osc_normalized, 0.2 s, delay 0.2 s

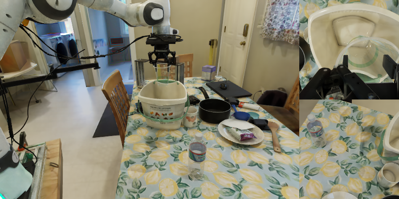R 694 276 339, 0 0 -100, -83 56 0, 56. Camera 286 -528 600, 34 84 -43, 91 -40 -6

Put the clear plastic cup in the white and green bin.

[-0.002, -0.001, -0.175, 0.000, 0.000, 0.000, -0.35]
